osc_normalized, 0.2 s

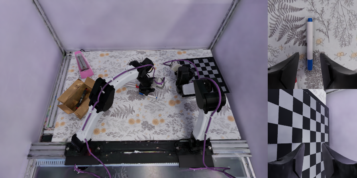R 479 -356 82, 86 -41 -32, 6 -53 85, 34. L 344 -69 61, -16 -50 -85, -95 30 1, 38. Camera -169 14 958, 51 1 -86, 0 -100 -1

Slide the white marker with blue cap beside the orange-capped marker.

[0.000, 0.000, 0.000, 0.000, 0.000, 0.000, 0.18, -0.007, 0.001, -0.064, 0.000, 0.000, 0.000, 0.06]
